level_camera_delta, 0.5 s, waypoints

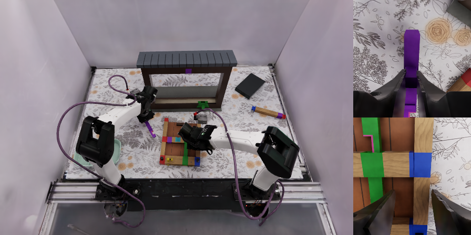R 75 903 390, 0 85 52, 100 4 -7, 45. L -181 880 522, -23 88 42, 86 -2 52, 14. Camera 949, -2 86 51, 100 2 0

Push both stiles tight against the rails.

R507518498497500496501 L500500500500500500486
